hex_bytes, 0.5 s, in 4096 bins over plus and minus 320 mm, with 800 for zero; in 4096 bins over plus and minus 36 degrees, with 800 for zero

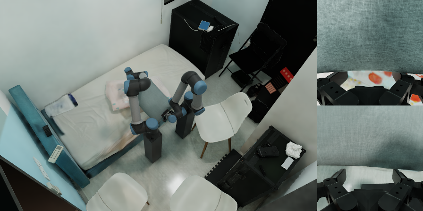R 103 2162 1302, -14 77 62, 67 -39 63, 85. L -185 2125 1616, 45 85 -26, -76 21 -62, 85. Camera 2775, 1 83 55, 100 -1 0

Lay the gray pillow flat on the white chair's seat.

49B78273E8EE78B8B60049EB7CAB206DD890798000
